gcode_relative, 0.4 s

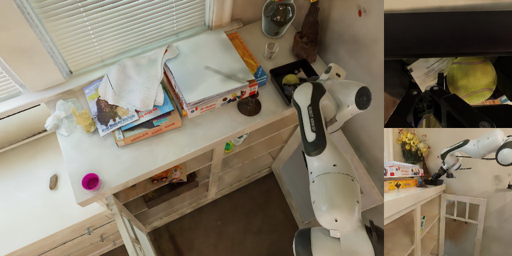R 901 -281 42, 70 8 -71, -12 99 0, 70. Camera 353 269 979, 44 -11 -89, -25 -97 -1

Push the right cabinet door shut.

G91 G1 X-32.7 Y-7.0 Z46.1 A0.0 B0.0 C0.0 S70.2
